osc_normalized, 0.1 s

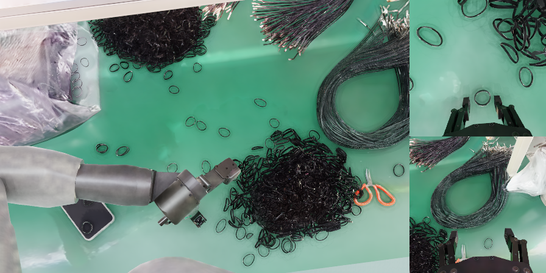R 471 -332 213, 78 20 -59, 26 -97 2, 72. L 242 107 21, 6 -4 -100, -52 -86 0, 39. Camera 123 37 896, 33 10 -94, 30 -95 0

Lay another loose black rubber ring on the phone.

[0.000, 0.000, 0.000, 0.000, 0.000, 0.000, -1.00, -0.008, -0.002, -0.019, -0.002, 0.004, 0.001, -0.03]
